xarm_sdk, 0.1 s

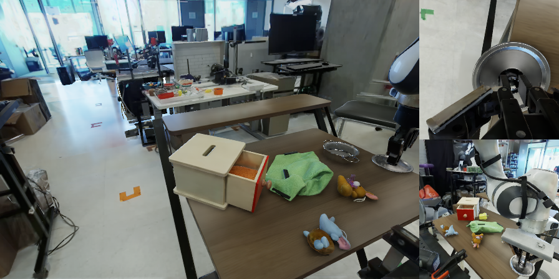R 552 -240 21, 0 0 -100, -19 98 0, 17. Camera 261 454 370, 84 -30 -46, -36 -93 -3
arm.set_servo_cartesian([552.5, -239.5, 20.7, -179.9, 0.1, -168.9])
arm.set_gripper_position(165)

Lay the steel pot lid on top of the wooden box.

arm.set_servo_cartesian([555.6, -218.5, 68.2, -179.8, -0.3, -168.1])
arm.set_gripper_position(0)
